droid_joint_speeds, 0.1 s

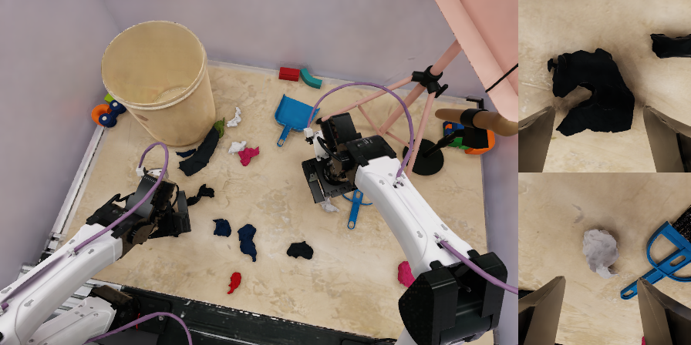R joints 26 120 97 -59 -1 -4, 362 -128 65, 13 8 -99, 50 -87 0, 67. L joints -13 75 35 -35 -12 -31, 211 266 22, 29 12 -95, 33 -94 -1, 83. Camera 147 10 755, 32 6 -94, 19 -98 0

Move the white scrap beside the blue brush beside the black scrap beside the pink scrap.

[0.00, 0.00, 0.00, 0.00, 0.00, 0.00, 0.26, 0.02, -0.02, -0.01, -0.01, 0.00, 0.02, 0.06]
